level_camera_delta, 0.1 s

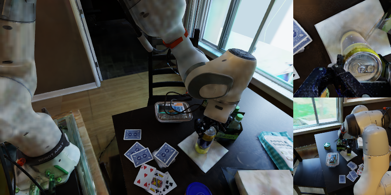R 231 505 346, -2 100 -1, 98 2 19, 59. Camera 629, -2 65 76, 100 3 0

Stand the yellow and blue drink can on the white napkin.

R499501498501500498460
